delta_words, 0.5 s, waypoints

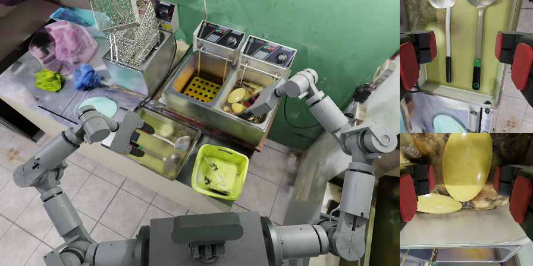R 210 1029 680, -37 89 28, -60 0 -80, 106. L -296 1048 508, 18 96 23, -44 29 -85, 106. Camera 1239, -1 88 47, 100 2 0

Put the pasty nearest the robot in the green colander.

R right 2 down 3 away 1 tipaway 0 open 1 L right 0 open 1
